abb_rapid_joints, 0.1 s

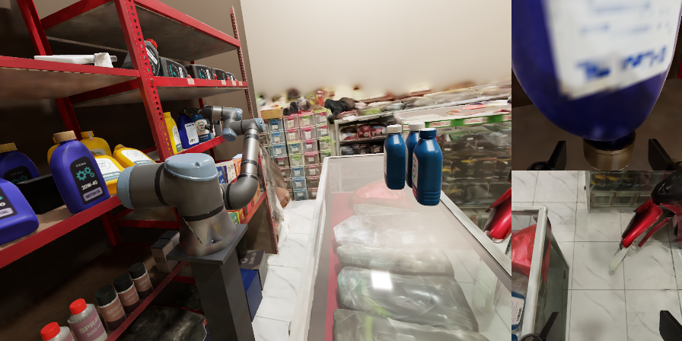R joints -72 -54 -113 -76 81 15, 381 -453 255, 47 -2 -88, 1 -100 2, 88. L joints 96 28 -68 -95 22 137, 631 841 205, -36 90 25, -93 -37 0, 75. Camera -464 40 178, 89 36 -27, 32 -93 -16
T_ROB_R: MoveAbsJ [-72.1,-54.4,-112.6,-76.4,80.7,14.9], vmax, fine, tool0;
T_ROB_R: g_MoveTo 87.6;
T_ROB_L: MoveAbsJ [95.9,28.0,-68.3,-95.3,21.6,137.3], vmax, fine, tool0;
T_ROB_L: g_MoveTo 75.1;

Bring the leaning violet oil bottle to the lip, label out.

T_ROB_L: MoveAbsJ [96.3,27.9,-68.1,-95.1,21.5,137.4], vmax, fine, tool0;
T_ROB_L: g_MoveTo 35.6;
